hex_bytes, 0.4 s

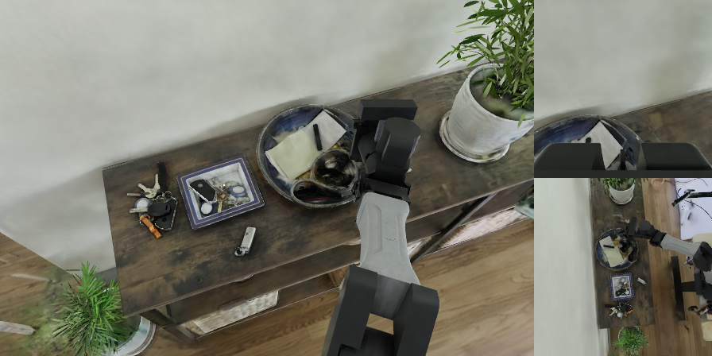R 195 639 475, -3 30 95, 100 3 2, 5. Camera 757, 0 87 50, 100 0 0

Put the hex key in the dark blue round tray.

7C15EB8998267C9820FFF
